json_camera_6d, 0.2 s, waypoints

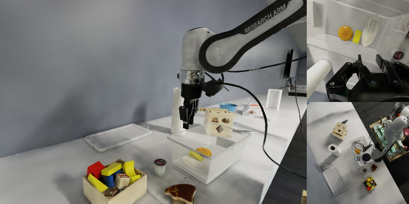R 140 88 600, -1 95 32, -57 26 -78, 44. Camera 359, 3 -98 -19
{"arm": {"position": [0.140, 0.088, 0.600], "rotation": [0.819, 0.193, -0.540, -0.574, 0.256, -0.778], "gripper": 0.044}}

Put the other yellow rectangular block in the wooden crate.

{"arm": {"position": [0.172, 0.107, 0.623], "rotation": [0.676, 0.234, -0.699, -0.737, 0.236, -0.633], "gripper": 0.044}}
